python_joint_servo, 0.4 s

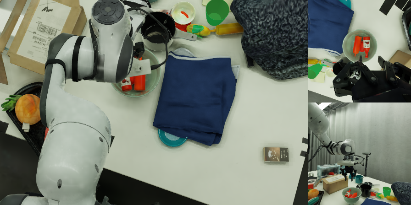R joints -2 12 13 -115 -4 128 -16, 584 107 187, 1 0 -100, -50 87 0, 54. Camera 265 -114 1322, 20 8 -98, 35 -94 0
arm.servo_j([-0.041, 0.215, 0.231, -2.004, -0.067, 2.226, -0.285])
arm.gripper.move(0.054)

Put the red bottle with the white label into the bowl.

arm.servo_j([-0.051, 0.221, 0.238, -1.996, -0.067, 2.223, -0.290])
